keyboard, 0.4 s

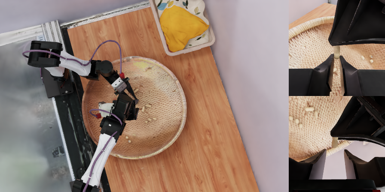R -17 1287 161, 19 87 45, -5 -45 89, 36. L -22 1317 187, 70 1 -71, -71 -1 -70, 11. Camera 1493, 2 99 16, 100 -2 0

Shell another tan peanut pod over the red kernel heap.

R> f9 w3 L> x4
